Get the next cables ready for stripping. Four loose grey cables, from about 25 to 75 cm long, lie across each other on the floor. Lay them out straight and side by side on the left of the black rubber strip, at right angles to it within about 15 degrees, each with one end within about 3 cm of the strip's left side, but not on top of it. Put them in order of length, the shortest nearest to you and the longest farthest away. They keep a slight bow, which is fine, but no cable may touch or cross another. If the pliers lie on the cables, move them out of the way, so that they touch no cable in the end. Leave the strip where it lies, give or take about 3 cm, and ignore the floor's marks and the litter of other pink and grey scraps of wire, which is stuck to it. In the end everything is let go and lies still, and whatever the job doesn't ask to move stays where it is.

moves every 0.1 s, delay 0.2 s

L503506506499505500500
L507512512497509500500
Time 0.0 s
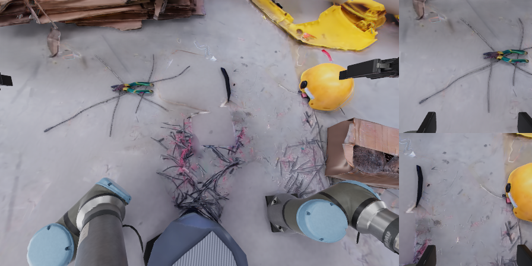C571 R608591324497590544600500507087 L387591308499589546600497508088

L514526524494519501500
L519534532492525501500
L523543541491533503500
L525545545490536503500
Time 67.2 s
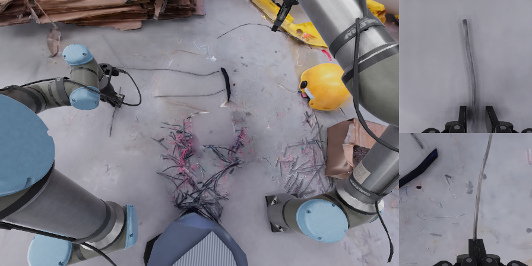C571 R586630412500600500543500590003 L410690347500600500599500487017

hold
hold
hold
hold
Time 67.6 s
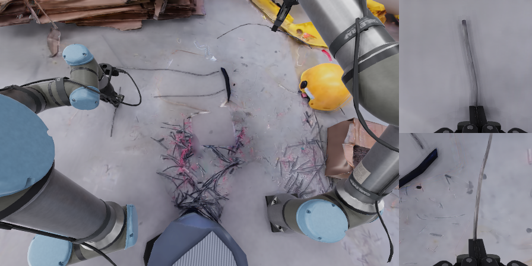C571 R586630412500600500543500590003 L410690347500600500599500487003

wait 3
L500490500
L500480500
L503459501
L506446501
L514436502
L520437502
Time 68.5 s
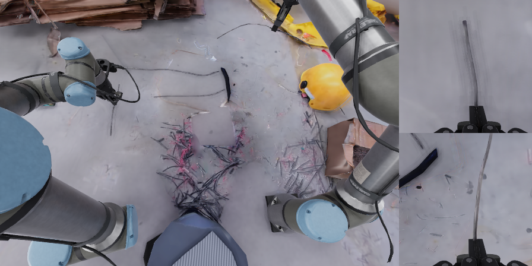C571 R586630412500600500543500590003 L411681347500600500599500487003

L516460502
L507482501
hold
hold
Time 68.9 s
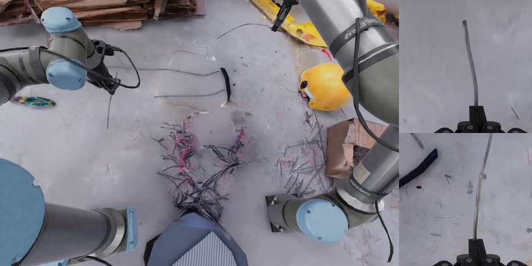C571 R586630412500600500543500590003 L416663348500600500599500487003

hold
L509501500500504500497
L518502501500507500497
L539503503500515500497
L551504504500520500497
L567505506500527500497
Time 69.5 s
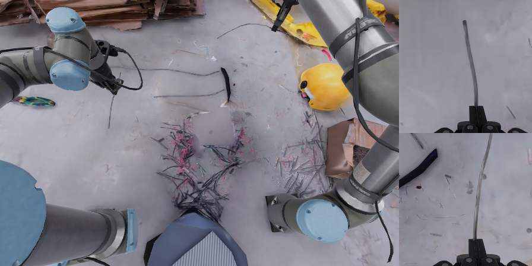C571 R586630412500600500543500590003 L420663348500600500598500481003

L572506506500528500497
L577506506500530500497
L577505506500530500497
L577505506500530500497
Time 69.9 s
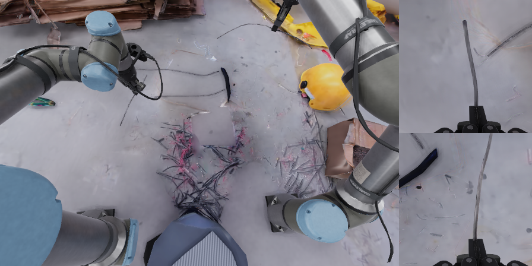C571 R586630412500600500543500590003 L443665350500600500587500451003

L577506506500530500497
L577506505500530500497
L577506506500530500497
L577506506500530501497
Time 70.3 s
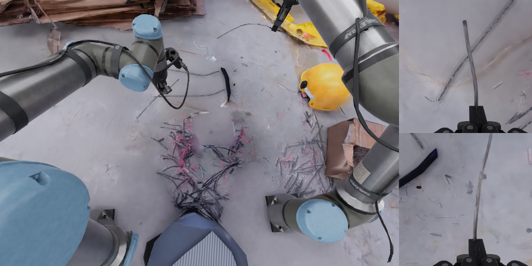C571 R586630412500600500543500590003 L471666352501600500563500423003

L577507505500530501497
L569507504500528501497
L560508504499525500497
L541513503499517500497
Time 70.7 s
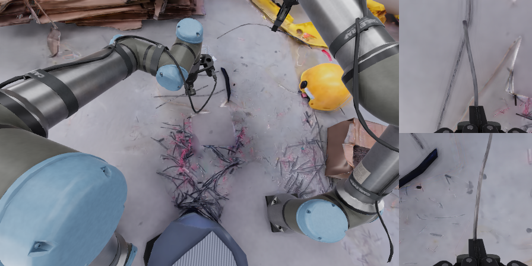C571 R586630412500600500543500590003 L499668354500600500530500405003

L529519502500510500497
L515531500500504500497
L510539501
L506538500
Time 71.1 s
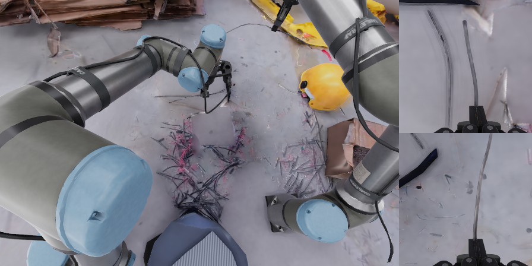C571 R586630412500600500543500590003 L513673355500600500511500401003

L507530499
L508521499
L509519500
L506512500
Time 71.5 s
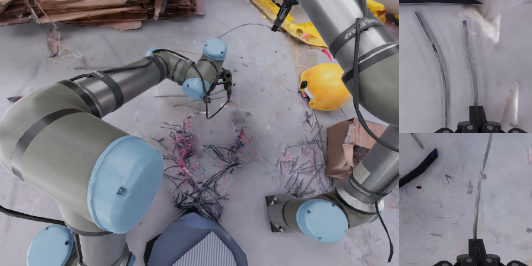C571 R586630412500600500543500590003 L516685356500600500510500400003

L503505500
hold
hold
hold
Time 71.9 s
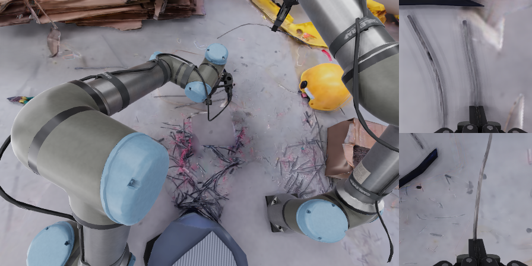C571 R586630412500600500543500590003 L517689356500600499510499400003

hold
L501500500500500500517
L501500500500500500517
L501500500500500500517
L500500500500500500507
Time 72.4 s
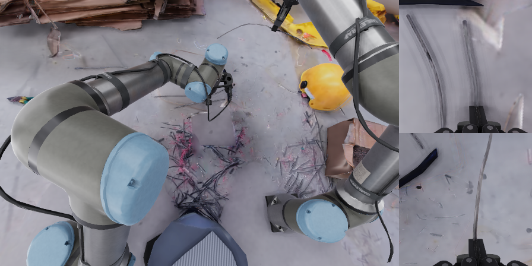C571 R586630412500600500543500590003 L518689356500600499510499400008

hold
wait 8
L500490500
L500479500
L499456500
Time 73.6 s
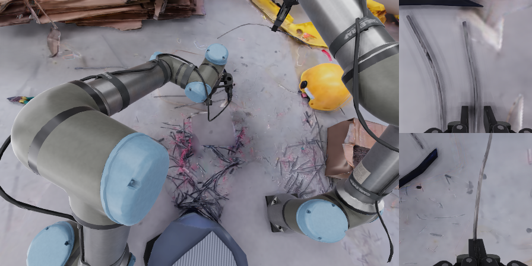C571 R586630412500600500543500590003 L518689355500600499510499400020

L497441500
R491499497500498500496 L483431496501498500500
R481499494500496500496 L469432493500497500500
R461497489500493500496 L446448486500494500506
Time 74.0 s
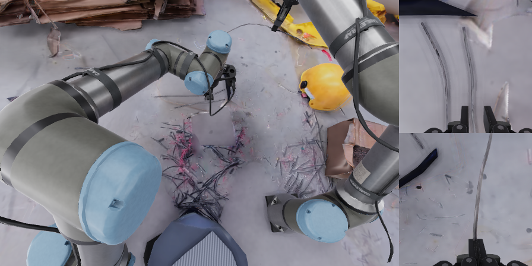C571 R586631412500600500543500590003 L517674355500600499510499400020

R449494486500492500496 L434463483500492500506
R436493482500490500496 L424478479500490500510
R434493480500489500496 L423481480501491500505
R432493479500488500496 L422486479500491500508
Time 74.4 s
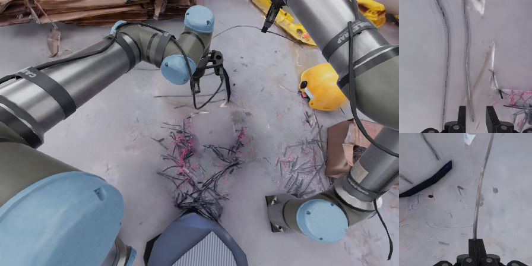C571 R572630408500600500536500593003 L498656350500600499518499402025

R432493480500489500496 L422486479501491500500
R432493480500489500496 L422486479500491500507
R431493480501489501496 L422486478500491500500
R432494480500489500496 L422486479500491500507
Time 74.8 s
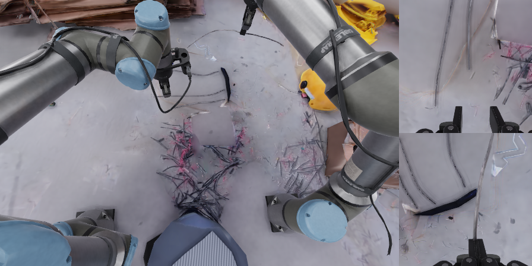C571 R548628401500600499522500598003 L470651343500600499529499404034

R431495480500489500496 L422486478500491500500
R431495481500489500496 L422486478500491500508
R432496481500489500496 L422487478500491500500
R432496481500489500496 L422487478500491500507
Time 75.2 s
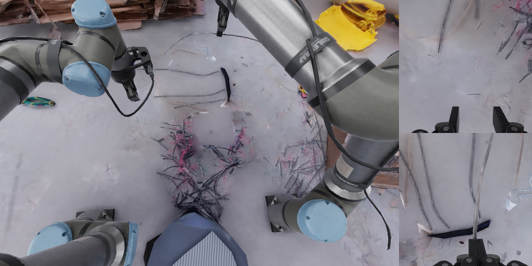C571 R523625393500600500508500600003 L442646335500600499539499408041

R432496480500489500496 L422487478500491500500
R431496480500488500496 L428488479500492500506
R431496480500488500496 L434489481500492500500
R437499482500489500496 L452492486500494500505
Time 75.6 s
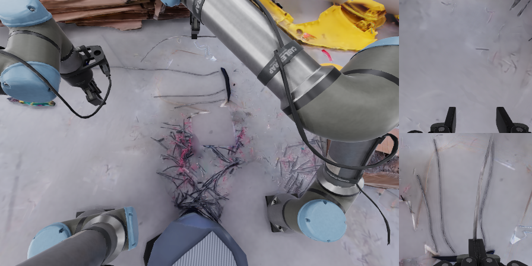C571 R498624386500600500495500600003 L414641327500600499549499413048

R444503484500490500496 L465494490500496500500
R461512489499493499496 L485498495
R472520492499495499496 L493499497
R489533496
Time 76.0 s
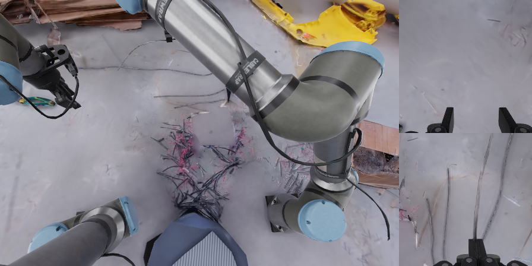C571 R477623380499600500481500598003 L398638323500600500555500417053

R496540497
R506545499
R509540500
R517543500
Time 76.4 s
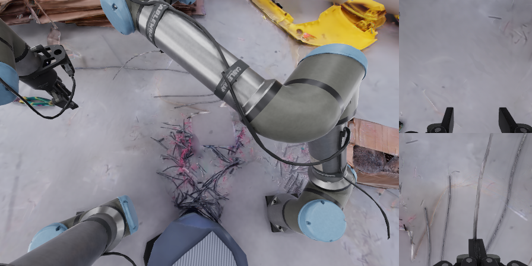C571 R472635378501600499478501598003 L397638322500600500555500417053

R522545500
R526546500
R526545501
R526545501
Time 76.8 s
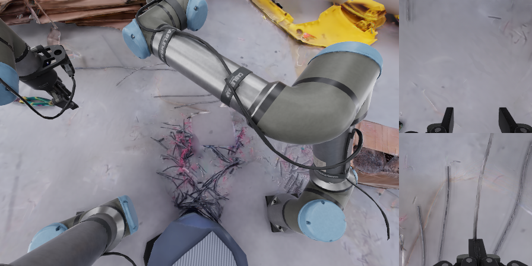C571 R478652378501600499478501598003 L397638322500600500555500417053

R525545501
R523544501
R522543501
R519540501
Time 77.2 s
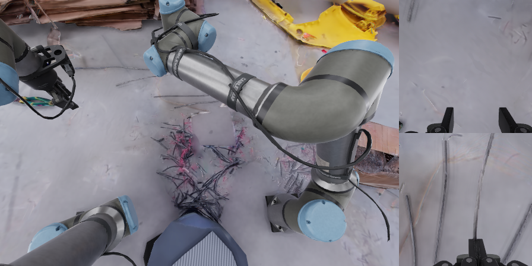C571 R487669378500600499478501598003 L397638322500600499555499417053

R517538500
R514529500
R512523500
R511517501
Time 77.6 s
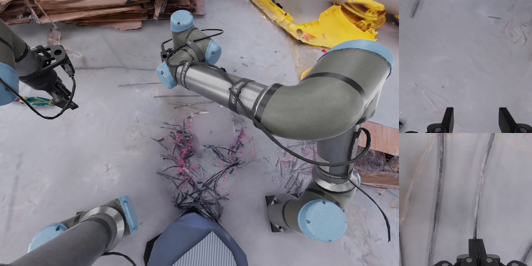C571 R493682378500600499478500598003 L397638322500600499555499417053

R511517500
R508510500
R504506500
hold
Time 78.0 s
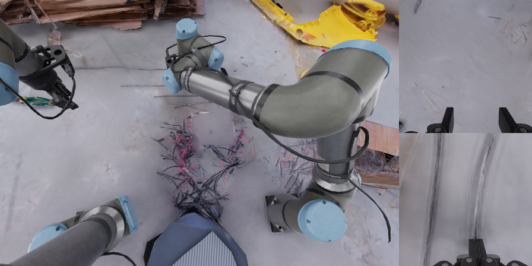C571 R496688378500600499478501598003 L397638322500600499555499417053

hold
hold
hold
R500500501500500500520
R500500501500500500520
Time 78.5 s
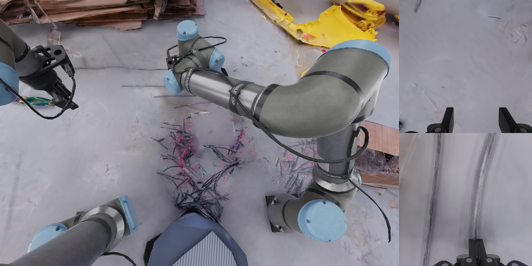C571 R497689378500600499478501598003 L397638322500600499555499417053

R500500500500500500520
R501501500500500500509
R500500500
hold
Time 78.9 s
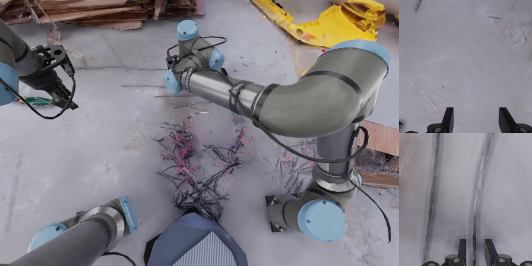C571 R497689378500600499478501598023 L397638322500600499555499417053

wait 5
R500490500
R500481500
R500459500
R500444500
R510431499
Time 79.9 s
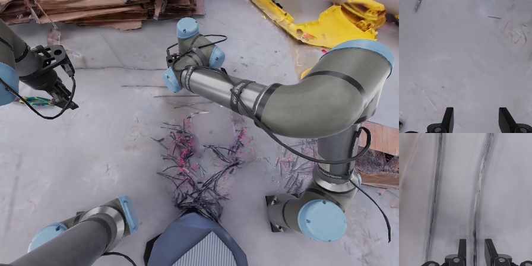C571 R497686378501600499478501598023 L397638322500600499555499417053

R520428498501501501500
R542438497501506501505
R556449496501512501505
R571468494500515500509
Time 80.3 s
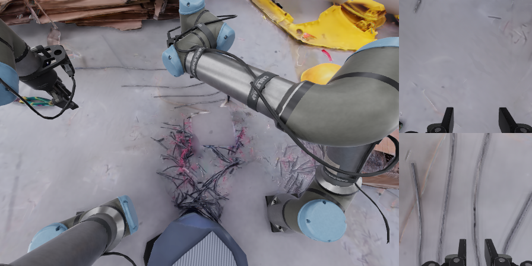C571 R502663378500600499479501598023 L397638322500600499555499417053

R574475493500514500500
R577482492500513500507
R576482492500513500500
R576482492500513500508
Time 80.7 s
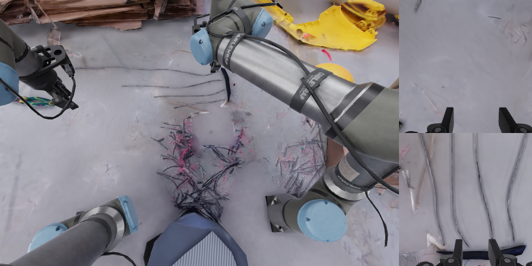C571 R526651376500600500496500600032 L397638322500600499555499417053

R576483492500513500505
R577483492501513500508
R577483492501513500500
R577482492501513500508
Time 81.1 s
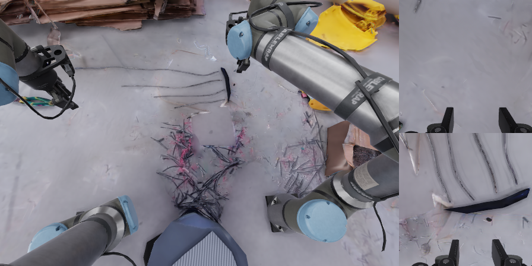C571 R553645373500600500512500599040 L397638322500600499555499417053

R577483493500513500505
R570484493500512500507
R564486493500510500500
R546489494500507500500
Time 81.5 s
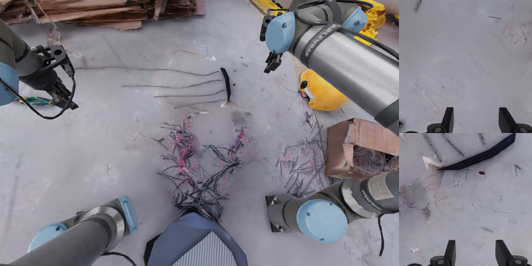C571 R581640370500600500528500596048 L397638322500600499555499417053

R534493496500505500500
R515496498
R507497500
hold
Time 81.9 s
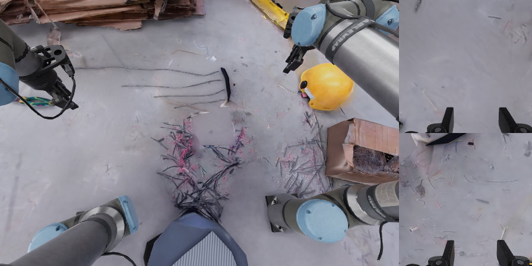C571 R597636369500600500536500593050 L397638322500600499555499417053

hold
hold
hold
hold
